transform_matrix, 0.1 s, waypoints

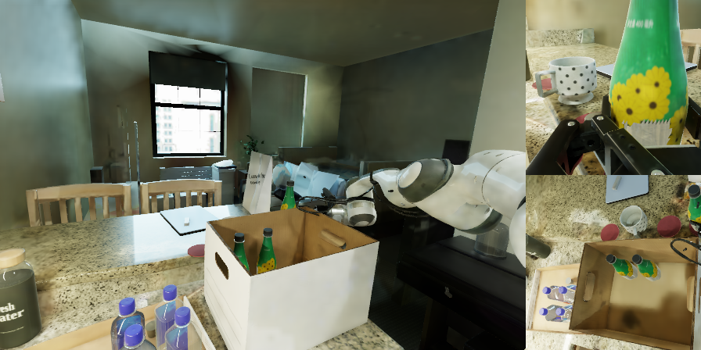R 812 -107 200, 52 86 0, 86 -52 -1, 65. Camera -7 479 549, 86 -48 -19, -48 -87 4
matrix: 0.008 0.857 0.516 0.812 -0.002 -0.516 0.857 -0.107 1.000 -0.008 -0.003 0.200; gripper: 0.065

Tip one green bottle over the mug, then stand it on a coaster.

matrix: 0.007 0.854 0.521 0.814 0.002 -0.521 0.854 -0.109 1.000 -0.005 -0.005 0.204; gripper: 0.025
